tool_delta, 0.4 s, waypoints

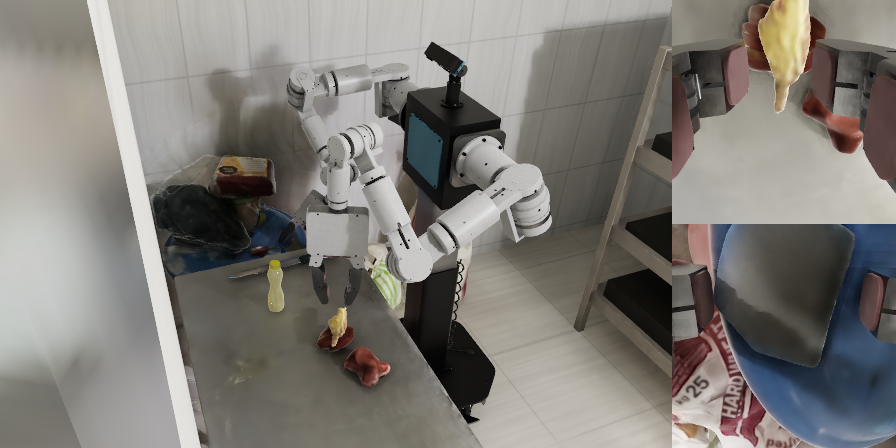R -162 1402 1881, -48 86 18, -81 -51 30, 101. L 2 1072 1209, -2 100 -3, 100 1 -9, 53. Camera 1232, 0 56 83, 100 0 0

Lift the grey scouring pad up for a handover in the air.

R500499500499500500488 L500500500500500500499
